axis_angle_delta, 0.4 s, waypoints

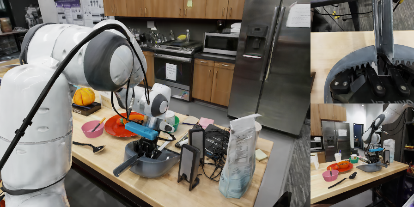R 411 25 22, -47 7 -88, 19 98 -2, 30. Camera -122 -336 623, 79 43 -44, 46 -89 -3

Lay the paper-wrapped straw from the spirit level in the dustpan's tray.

position: 0.8 0.4 0.1; rotation: 0.19 -0.98 0.01 1.6; gripper: 3.0
